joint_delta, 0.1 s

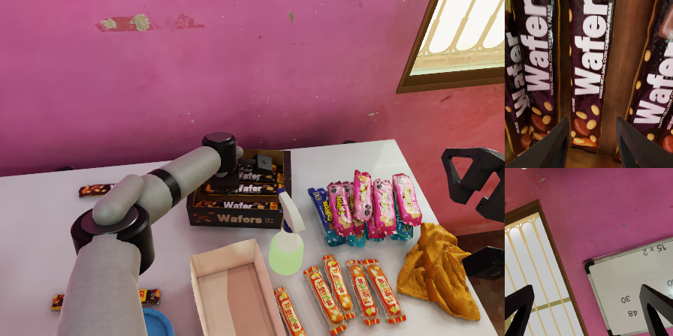R joints 39 64 126 -141 14 -51 -72, 281 -266 415, 92 2 -39, 12 93 34, 89. L joints -68 9 -75 -56 1 32 -58, 575 54 45, 15 -1 -99, -99 8 -15, 39. Camera 11 62 778, 64 -8 -77, -13 -99 0

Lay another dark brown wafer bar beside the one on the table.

R501495498500496495504500 L512482512539470454486501
